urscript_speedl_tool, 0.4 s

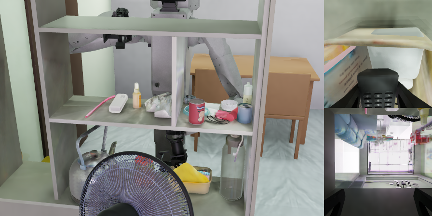R -218 406 1825, -12 38 -92, 99 0 -13, 89. L 92 988 1651, 17 95 -25, 21 21 96, 46. Camera 1066, 0 37 93, 100 0 0

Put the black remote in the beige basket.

speedl(in_tool([0.000, 0.000, 0.000, 0.00, 0.00, 0.00]), a=5) # right
rq_move(2) # right
speedl(in_tool([-0.009, -0.001, 0.003, 0.00, 0.00, -0.01]), a=5) # left
rq_move(170) # left
